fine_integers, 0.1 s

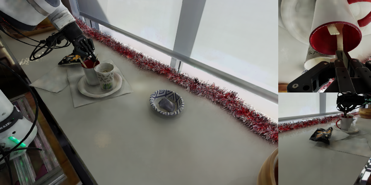R 404 62 138, 29 -49 -82, 86 52 0, 9. Camera 132 -534 494, 52 53 -68, 73 -68 3
40416,6227,13846,12730,22502,-3972,911

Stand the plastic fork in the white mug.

40613,6290,13942,12713,22500,-3976,0
